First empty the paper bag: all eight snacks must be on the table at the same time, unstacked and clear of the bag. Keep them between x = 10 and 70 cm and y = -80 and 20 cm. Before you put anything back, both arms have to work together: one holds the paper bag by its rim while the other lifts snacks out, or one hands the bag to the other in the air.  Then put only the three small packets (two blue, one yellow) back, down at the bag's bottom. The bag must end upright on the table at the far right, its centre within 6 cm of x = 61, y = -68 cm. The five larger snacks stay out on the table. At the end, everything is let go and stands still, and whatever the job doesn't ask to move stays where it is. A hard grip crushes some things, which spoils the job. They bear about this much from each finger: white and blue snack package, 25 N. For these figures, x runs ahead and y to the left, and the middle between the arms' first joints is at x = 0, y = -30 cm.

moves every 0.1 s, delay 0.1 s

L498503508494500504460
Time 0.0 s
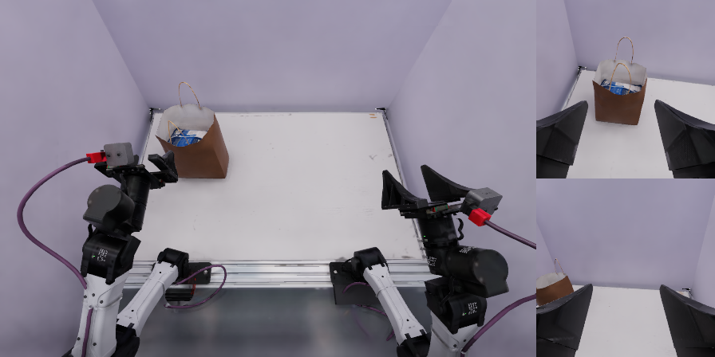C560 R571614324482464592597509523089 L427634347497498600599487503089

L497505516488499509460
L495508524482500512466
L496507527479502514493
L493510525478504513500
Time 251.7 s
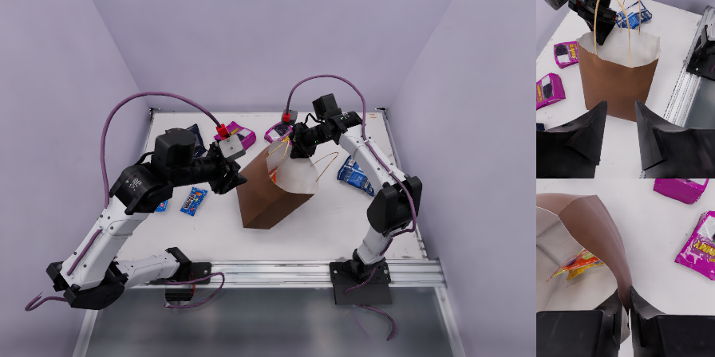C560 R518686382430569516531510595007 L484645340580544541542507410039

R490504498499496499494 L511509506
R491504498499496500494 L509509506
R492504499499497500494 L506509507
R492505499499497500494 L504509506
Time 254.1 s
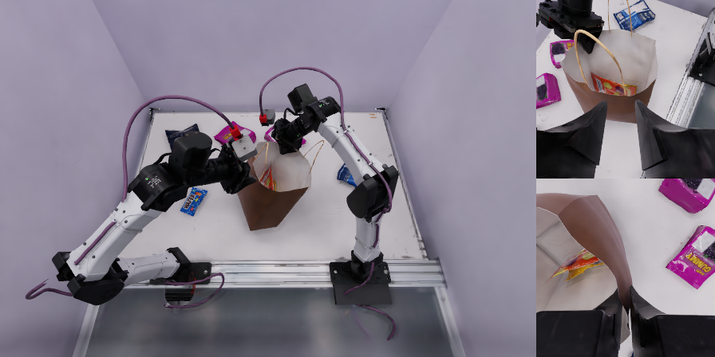C560 R509684384442581510518501598007 L490651343579545543546505411039

R503507504502500492494 L505501507501495497500
R503507503501500492494 L504500507501495498500
R505507502501501493494 L502498506502496498500
R506506502501501495494 L501497504502497498500
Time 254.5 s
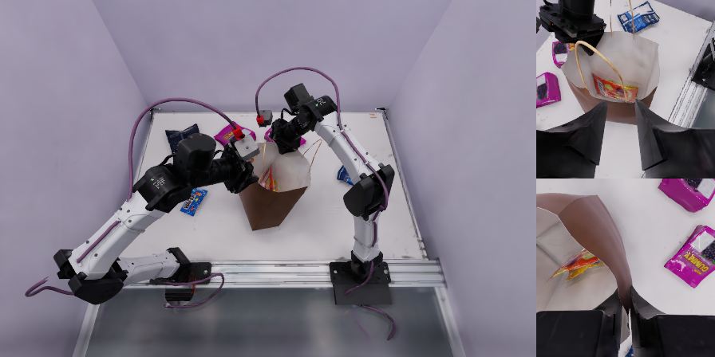C560 R508684384445583510517499599007 L491652345577544546549505413039

R507505502501501495494 L501499503
R507505501501501496494 L500499502
R507505501500501496494 L500497501
R506504501500502496494 L499497501
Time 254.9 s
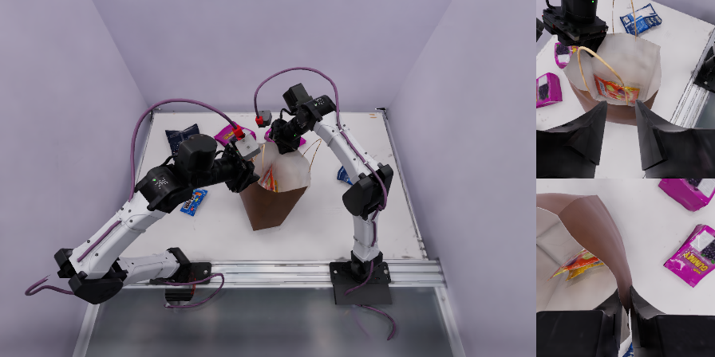C560 R508685385446583511517498599007 L491652345577543547550505414039

R505504500500501497494 L499498500
R503503500 L499498500
R501502500
R500502499
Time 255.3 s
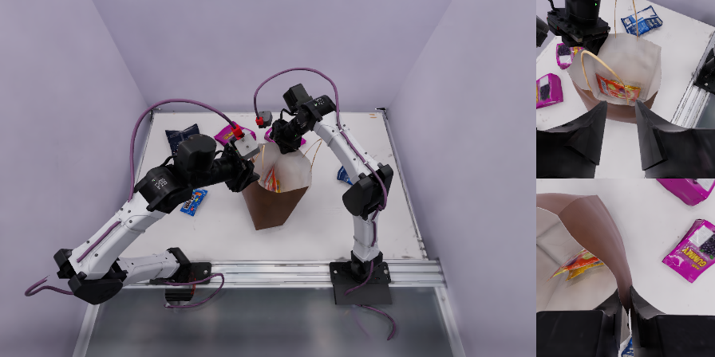C560 R510685385448585512517497598007 L491651346577542548551505414039

R500502499
R500502499
R499502499
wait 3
L507503503499501500500
L512505506
L516506508499502500500
L515507507
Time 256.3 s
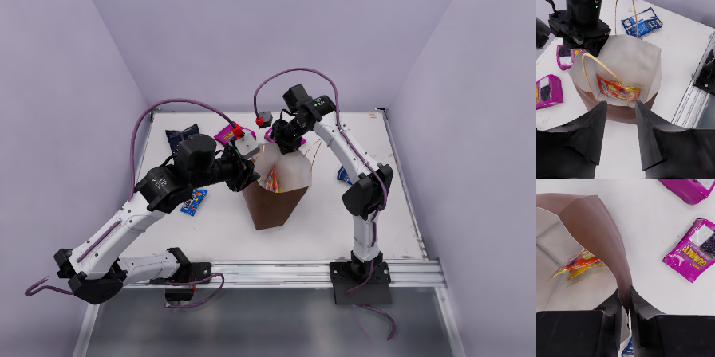C560 R510686385449585512518497598007 L492651346577541548551505414039

L514506506
L512504504
L512504504499502499500
L512506505
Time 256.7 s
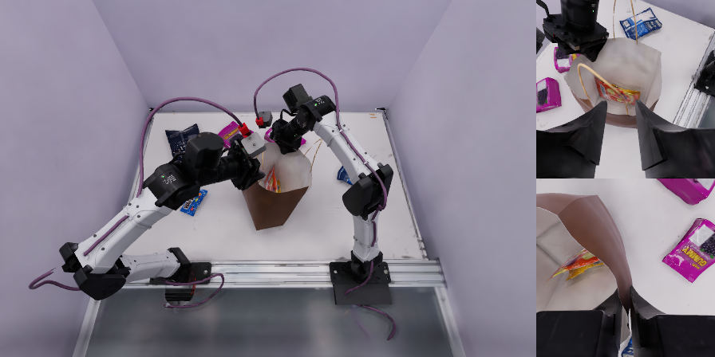C560 R510686385449585512518497598007 L495653348578541547550505413039

L512507506
L513507505
L511507504498502500500
L509506502
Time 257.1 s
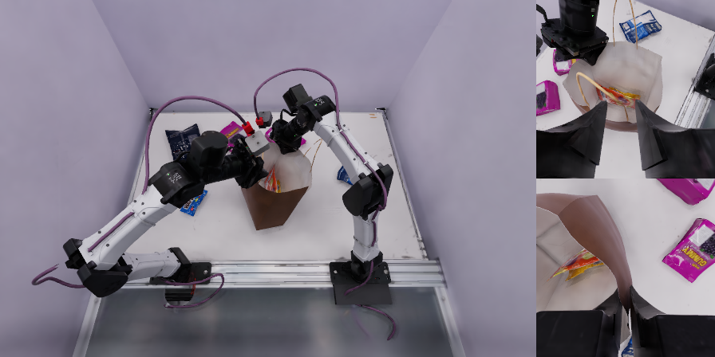C560 R510686385449585512518497598007 L498653349578541547550504413039

L506505501
L504504500499502500462
L504504500499502500462
L504504500499502500474
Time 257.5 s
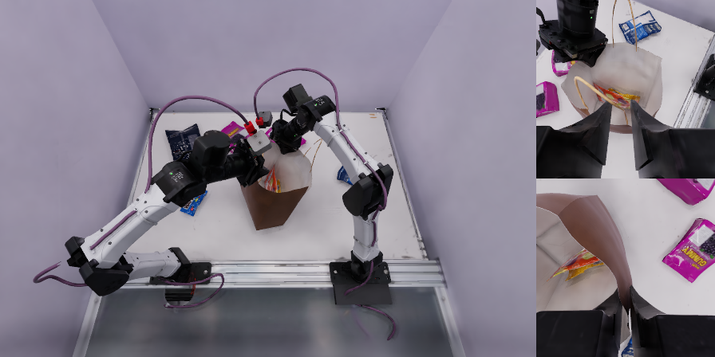C560 R510686385448585512517497598007 L499654350578541547550503413018

L503504501501502501491
L502504501501502502491
L502504501501502502491
L502504501501502502491
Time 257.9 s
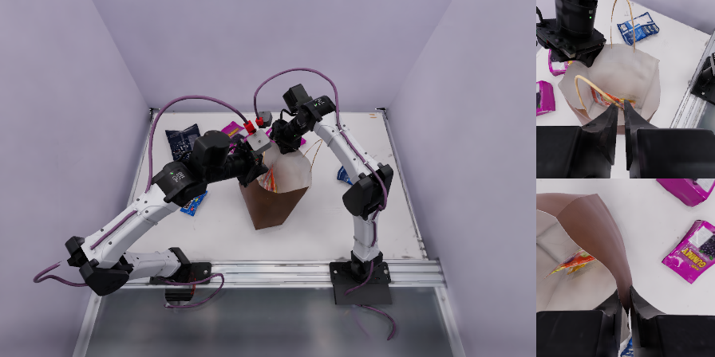C560 R509686385448585512517497599007 L499654349579541546550501414010

L502504501501502502491
L501504501501502502491
L501504501
L500504501
L499504501
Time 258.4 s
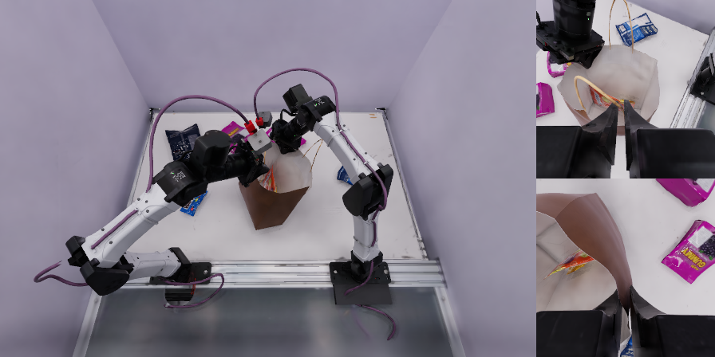C560 R510686385448585512517496599007 L500653349580540545549501413009

L499504501
L499504501
L499504501
L498503501
L498503501
L498502501
L498503500
L498503500
L498502500
L498503501
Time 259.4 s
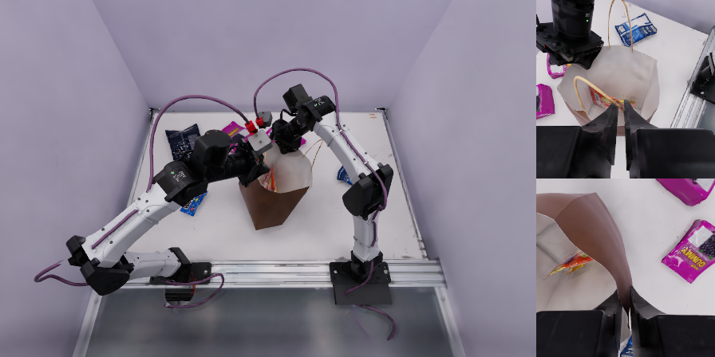C560 R510686385448585512517496599007 L500653349580540545548502412010

R500500500499501500523 L499503501
R500500500499501500523 L498503501
R499499501500500501521 L498502500
R500496505503499501500 L496503502498497501491
R502492508505499502500 L496504501497496501491
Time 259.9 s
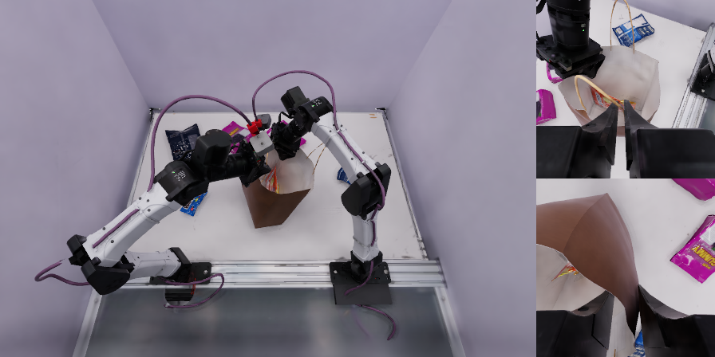C560 R509688383450586508519502598029 L501653349582539543545504411010

R502492508506499501500 L495504501497496501491
R502492508506499501500 L496504501497496501491
R507478509504499507500 L495504501497496501491
R513465510502500512500 L496504501497496501491
R516452507500502517500 L496504500498497501491
